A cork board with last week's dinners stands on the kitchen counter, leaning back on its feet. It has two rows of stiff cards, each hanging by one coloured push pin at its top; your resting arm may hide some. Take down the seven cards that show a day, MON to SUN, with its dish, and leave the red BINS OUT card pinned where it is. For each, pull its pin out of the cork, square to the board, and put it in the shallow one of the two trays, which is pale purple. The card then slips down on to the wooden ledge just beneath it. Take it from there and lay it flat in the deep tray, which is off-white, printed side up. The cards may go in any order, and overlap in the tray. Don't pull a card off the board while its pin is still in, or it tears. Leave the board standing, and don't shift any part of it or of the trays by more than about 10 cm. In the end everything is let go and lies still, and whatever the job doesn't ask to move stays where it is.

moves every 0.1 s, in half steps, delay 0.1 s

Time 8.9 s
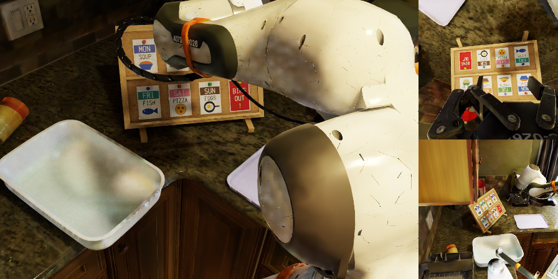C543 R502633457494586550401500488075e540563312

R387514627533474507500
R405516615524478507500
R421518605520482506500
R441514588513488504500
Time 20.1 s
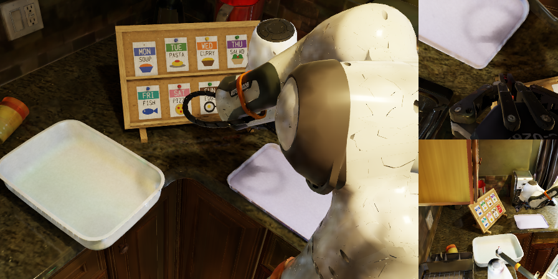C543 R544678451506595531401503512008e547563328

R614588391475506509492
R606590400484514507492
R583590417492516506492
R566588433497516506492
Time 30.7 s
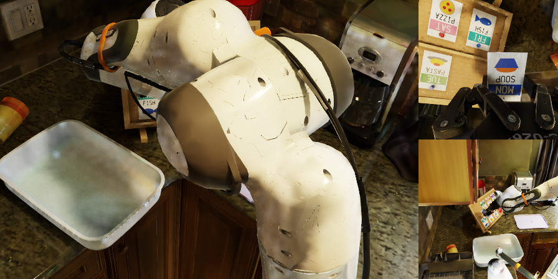C543 R460656477466574558416504446061e517571340

R455530350455464472490
R449542353458476466490
R446552359458486460490
R448570371459500456490
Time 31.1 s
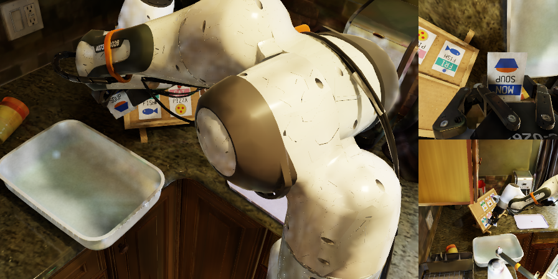C543 R452663449470592526433499426061e526567336

R448582388460512455490e404530497
R450600414469520455490e378542503
R452618432475522458490
R462632459487516467490
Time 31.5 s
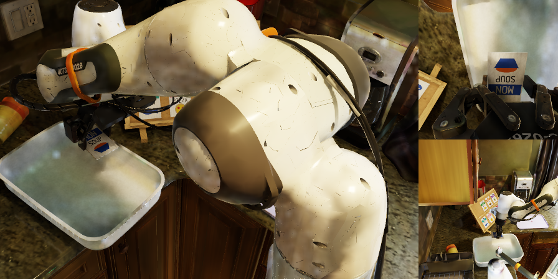C543 R445676426489599503433495426061e519569334

R465636476494510480490
R472624494500508489490
R476610510503508494490
R483588520504506499490
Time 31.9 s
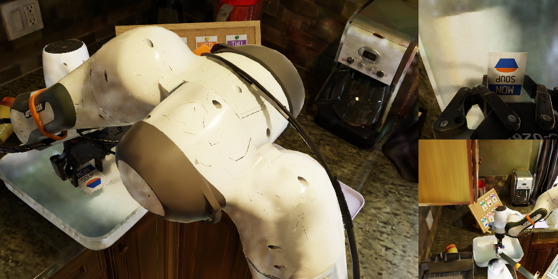C543 R441696417501600498432499427061e505575334

R487570524504506501490
R489542525503506503490
R489520523503506503490
R486506523504504504490
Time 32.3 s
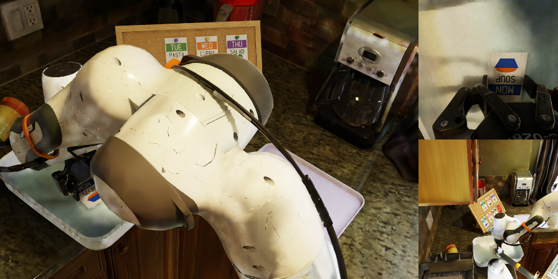C543 R441706417502600498431500427061e499579335

R484500521504504504490
R486500520503506506490
R486502520501506504490
R489502517
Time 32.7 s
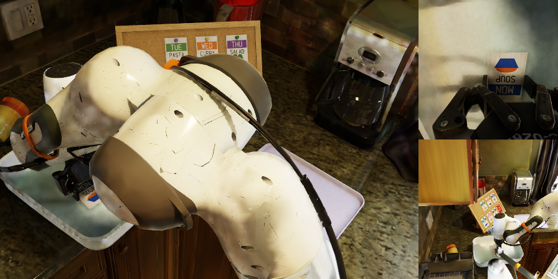C543 R440707418501600499431500428061e498579336

R490502516
R492504511
R494504508
R497504503
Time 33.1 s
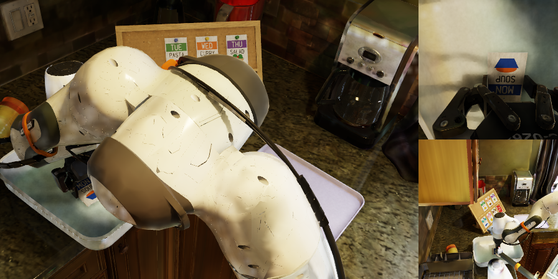C543 R439707419500600499430499429061e498580336

hold
hold
hold
R501496499
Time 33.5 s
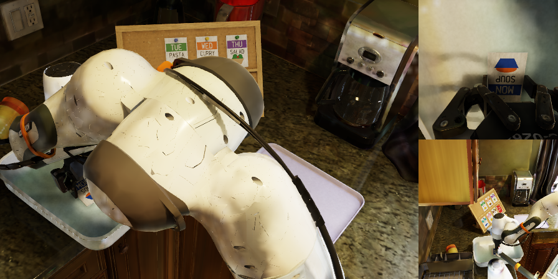C543 R439707420500600499430500429061e497581336

R501496499
R501496499
R501498496
R501498496
R501498496
R501498496
R501498496
R501498496
R501498496
R501498496
R501496496500500500514
R501494496500500500514
R503466500500500500514
R506438503500500500509
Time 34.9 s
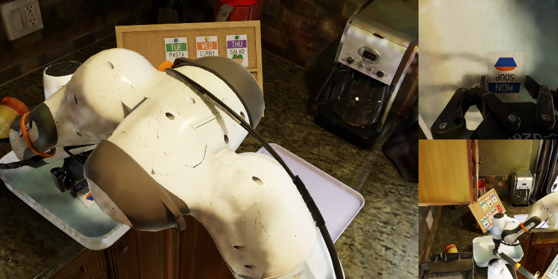C543 R439707420500600499430500429070e497580336

R518396518501504499500
R531364537501508499500
R548348559506514500500
R559346576508518503500
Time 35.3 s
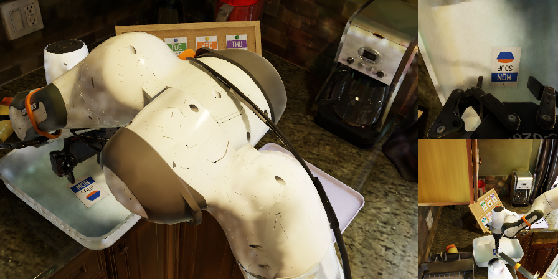C543 R440693423499600499429498429075e503576336

R572360592521516513461
R575374600531512523461e619452500
R579392607540512528463
R582406607544514535473
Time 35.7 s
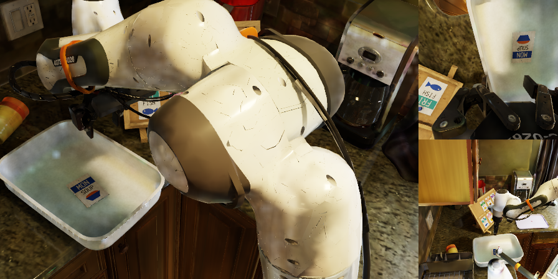C543 R450671439491599510425500434058e517570336

R586420612545518537483
R586428612547520538492
R586440617550526535500
R584446623551528531500
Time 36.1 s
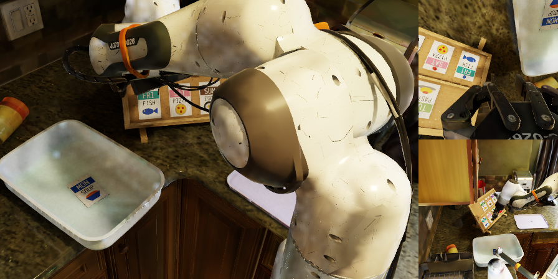C543 R464657459475591534419499442036e531566337

R579458627551534528500
R575466631551538525500
R575480643551540517500
R568494644548540508500
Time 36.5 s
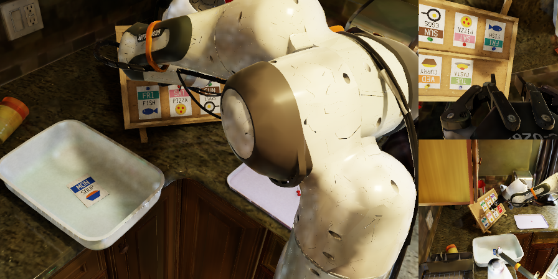C543 R476648478467573560410495457036e532567339

R550510617537532500500
R540524622524526496500
R535530631516522496500
R527534632511516497500e459566603
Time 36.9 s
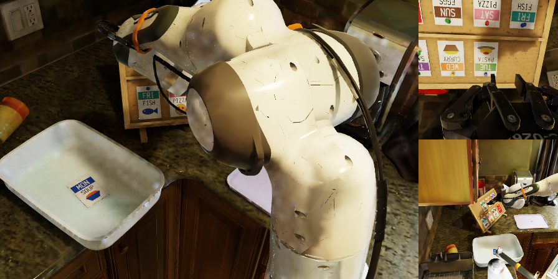C543 R484647491475561575405497470036e525570345

R516542626510512496500e466570602
R503544602507508496500
R494544582506506497500
R489532557507504499500
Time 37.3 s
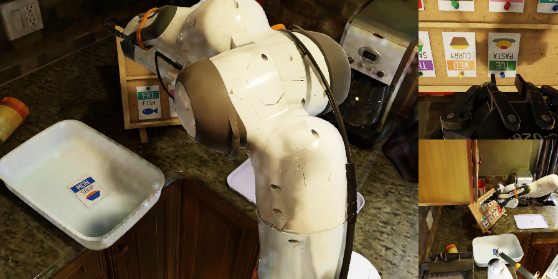C543 R489652507480560578403499475036e521578358

R487518538507504499500
R490510527506504500500
R494506520
R496506516
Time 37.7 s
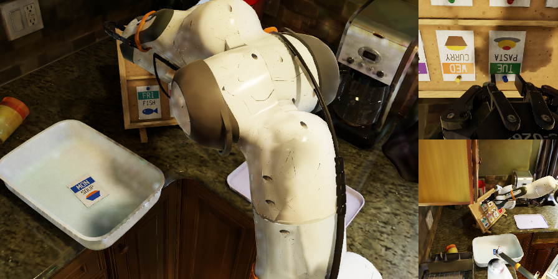C543 R488654511480559578403499476036e520581362

R497508514
R499510513
R499510510
R499506507
